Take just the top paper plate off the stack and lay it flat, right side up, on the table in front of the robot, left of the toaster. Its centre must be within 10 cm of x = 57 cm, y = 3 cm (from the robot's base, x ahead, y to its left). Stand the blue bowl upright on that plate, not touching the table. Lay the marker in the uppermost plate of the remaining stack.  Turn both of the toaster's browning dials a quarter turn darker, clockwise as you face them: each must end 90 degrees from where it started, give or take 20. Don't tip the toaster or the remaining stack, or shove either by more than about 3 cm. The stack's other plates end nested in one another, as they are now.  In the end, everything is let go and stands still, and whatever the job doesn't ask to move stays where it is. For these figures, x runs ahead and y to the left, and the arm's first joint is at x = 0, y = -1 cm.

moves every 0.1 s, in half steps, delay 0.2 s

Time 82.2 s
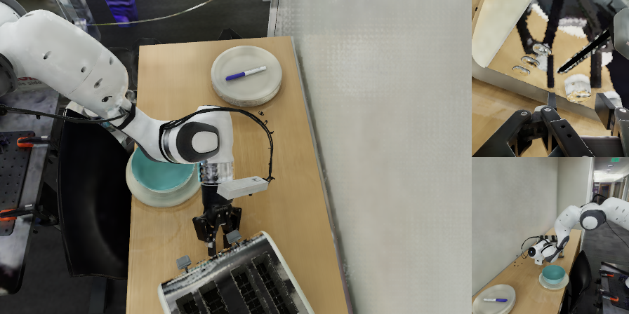C563 R490722295506553416430442458049e398607353

R496494500
R496496502
R496498502
R496498500
R496498500
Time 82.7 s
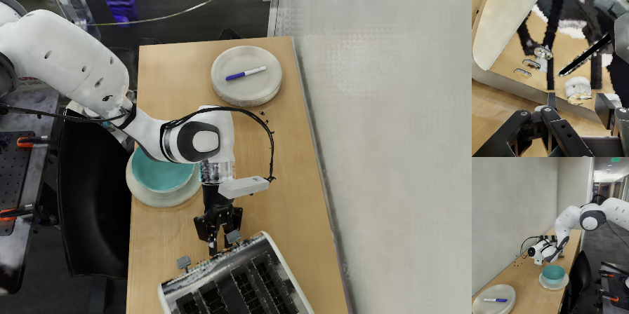C563 R491721295506553415430442459049e398608353

R496498500
R496500500
R496500500
R496500500500500500460
R496498502500500500460
R498498501500500500460
R499496503500500500465
R503498503502500499473
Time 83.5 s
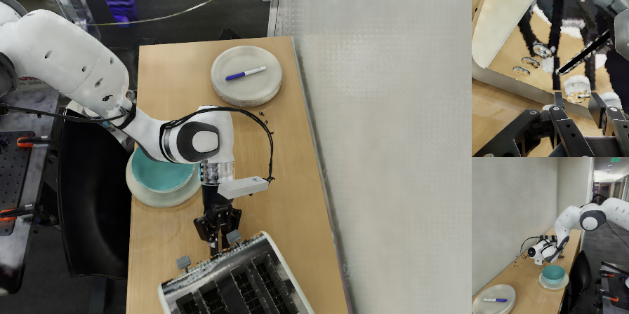C563 R490721295505552415430441459031e398607353

R503498503502500499473
R503498503502500499473
R503498503
R503498503
R503498503
R503498503
R503498503503500497490
R503500503504500494490
R503500503506500489490
R503500503507500486490
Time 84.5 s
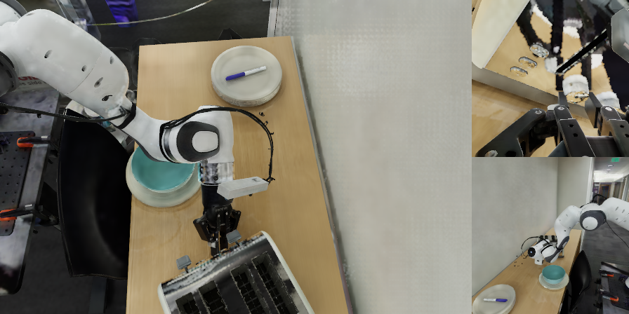C563 R490721295505553415430441459027e398607353

R504500505509500481490
R504500505511500476490
R504500505514500470490
R504500505515500468490
R506500504515500463490
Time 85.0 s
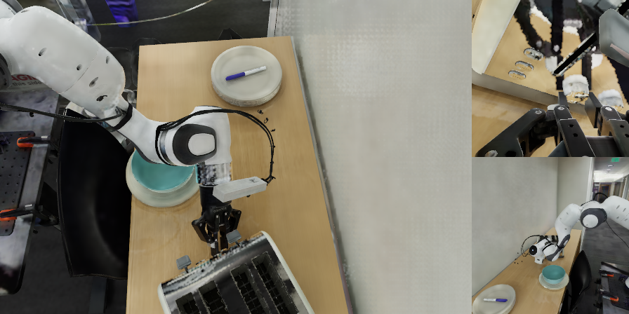C563 R490721295508557418425450458027e397604353

R506500504516500461490
R506500504517500458490
R506498504518500455490
R506498504519500453490
R506498504521500452490
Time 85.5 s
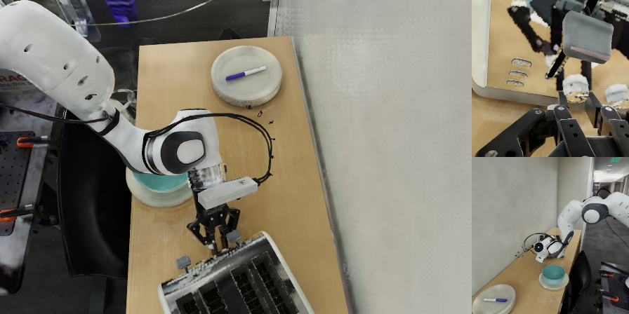C563 R490722295519562424415472455027e395598352

R506498504521500452490
R504498505522500454490
R503496503520500455490
R503496503519500457490
R503496503516500461490
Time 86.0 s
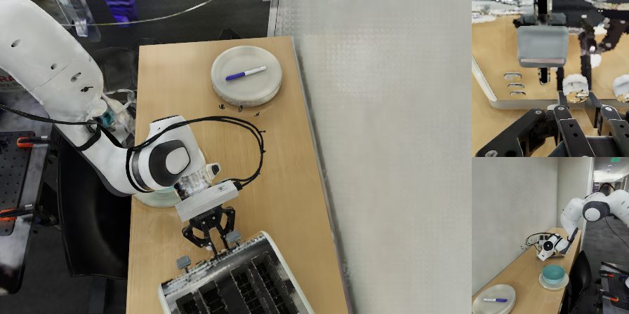C563 R491722296537565433411505455027e394594352

R503496503515502463490
R503496503515502463490
R505496502515502463490
R505496502516502461490
R507496501518502460490
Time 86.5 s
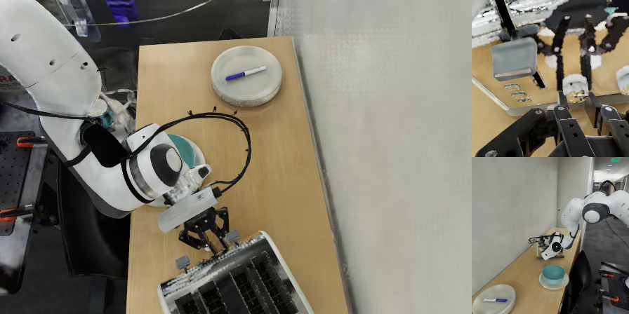C563 R491722296550562440414529458027e394595354

R507496501518502460490
R507496501518502460490
R507496501519500462490
R507496501517500463490
R504496500517500467490
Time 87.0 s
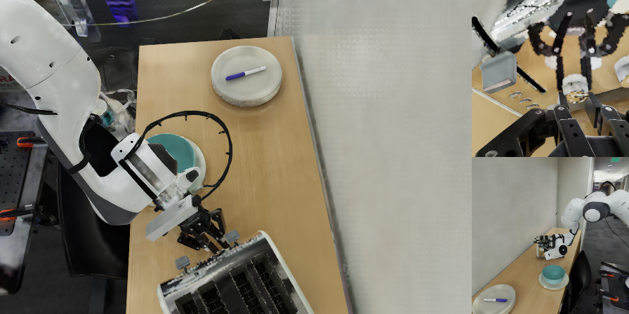C563 R492721296563555445423553465027e394594354

R504496500515500470490
R504496500513498473490
R504496500511498476490
R504496500509498481490
R504496498507498486490
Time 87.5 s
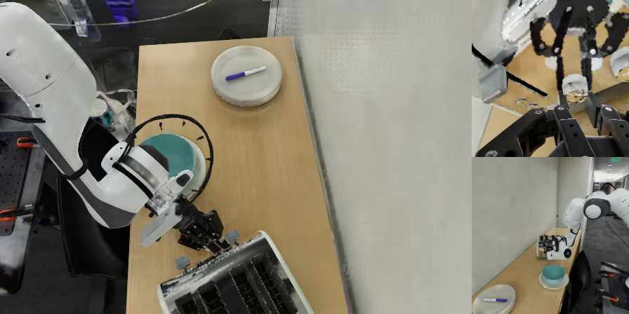C563 R492721297572547449435571472027e393592350

R502496499506496489490
R502496499506496489490
R502498499504496490522
R502498499503496492522
R502498499502496495522
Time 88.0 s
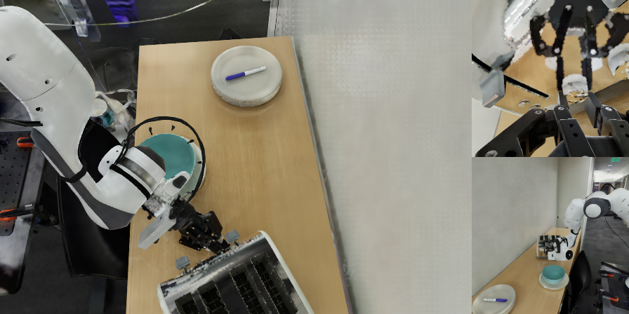C563 R492721297575543450440576476027e393592349

R504498498500496496514
R503498497
R503502497
R501504497
R501502497
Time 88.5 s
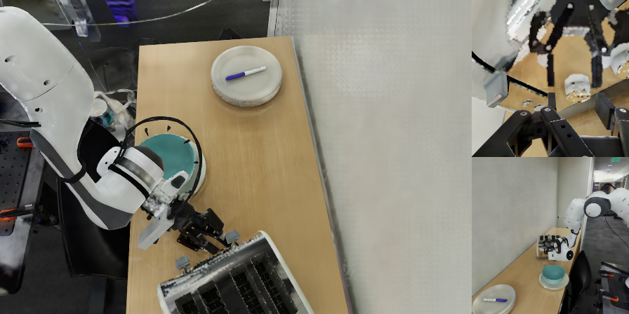C563 R492720297577542451442578476049e393592348

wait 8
R494498507
R489496511
R479488522
R470478532
R462458538
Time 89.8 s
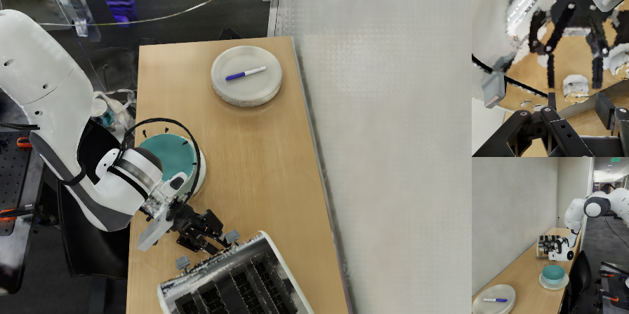C563 R492721297577542452442578475049e393591347

R456440540
R459422532
R463408524
R470408511
R474412500497506503500
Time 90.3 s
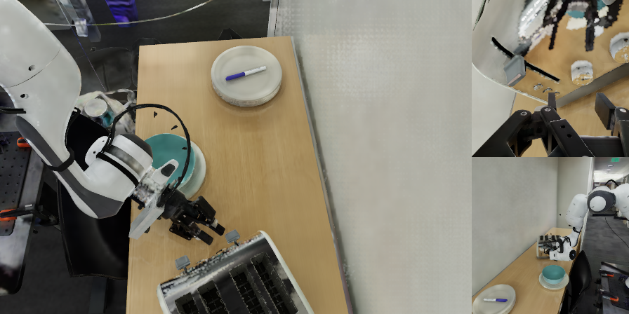C563 R488714304578542454443579475049e389584350

R478430494497506503500
R482448494496504506500
R483470496497504508500
R486486497497504508500
R488496497499504507500
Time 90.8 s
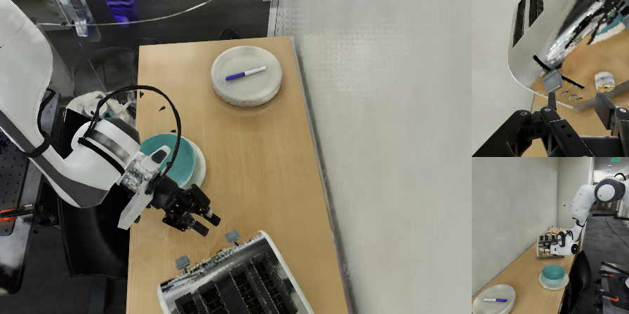C563 R486701305579540453445580475049e382574350

R490498496499504507500
R490498496499504507500
R492498497499504507500
R495496498
R497496499
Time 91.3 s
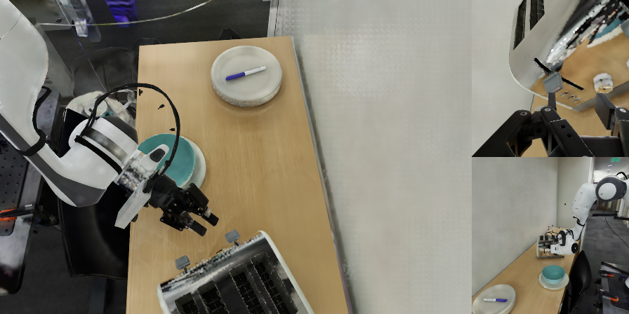C563 R485700305578540453444579475049e382573349

hold
hold
hold
hold
hold
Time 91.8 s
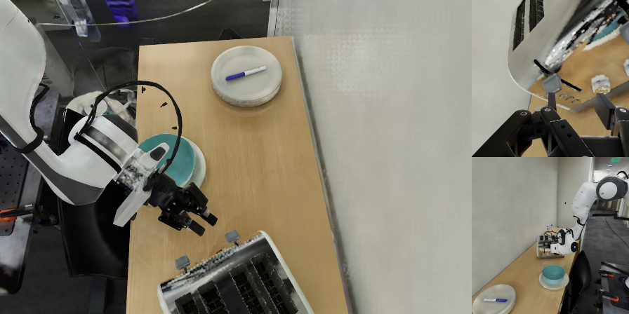C563 R484699305577542451442578476049e381572350

hold
hold
hold
hold
hold
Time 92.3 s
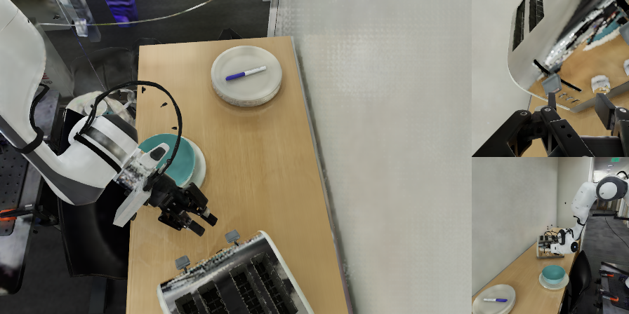C563 R484699305577542451442578476049e381572350

hold
hold
hold
hold
hold
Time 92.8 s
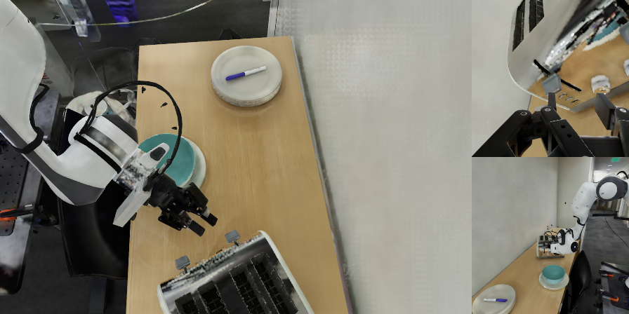C563 R484699305577542451442578476049e381572350

hold
hold
hold
hold
hold
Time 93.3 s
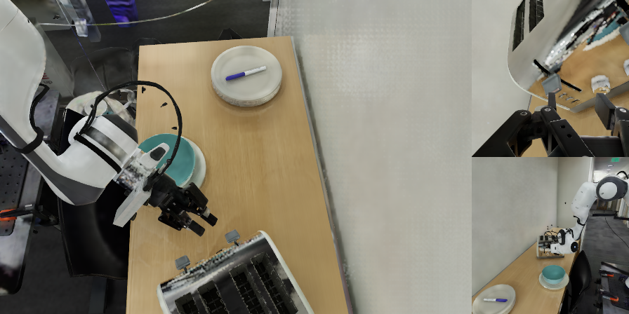C563 R484699305577542451442578476049e381572350

done
